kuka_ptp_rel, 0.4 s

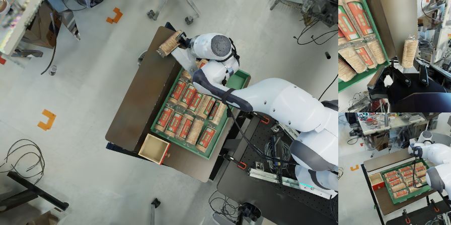R joints 3 45 -18 -82 13 154 85, 821 -165 205, 44 -15 -89, 88 -16 46, 70. Camera 655 237 1225, 6 -11 -99, -85 -52 0

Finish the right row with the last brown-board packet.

PTP_REL {A1 -1.31, A2 2.68, A3 0.75, A4 5.23, A5 0.78, A6 -1.07, A7 0.79}
GRIP(70.6)
